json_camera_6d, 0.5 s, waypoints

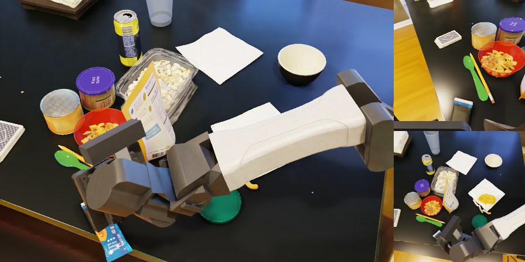R -152 116 708, -65 -12 76, 72 -44 54, 66. Camera 712, 0 -65 -76
{"arm": {"position": [-0.152, 0.116, 0.708], "rotation": [-0.266, -0.892, -0.365, 0.716, -0.436, 0.545], "gripper": 0.066}}

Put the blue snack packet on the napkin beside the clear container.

{"arm": {"position": [-0.163, 0.145, 0.726], "rotation": [-0.245, -0.897, -0.369, 0.754, -0.415, 0.509], "gripper": 0.066}}
